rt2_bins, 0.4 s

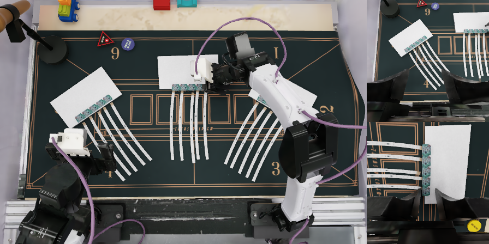R 438 -76 26, 0 67 -74, 100 0 0, 42. L 222 266 151, 79 -1 -62, -1 -100 1, 93. Camera 209 17 813, 12 -1 -99, -1 -100 1

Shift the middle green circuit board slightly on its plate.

0 129 128 128 127 127 128 188 128 128 128 128 128 128 1
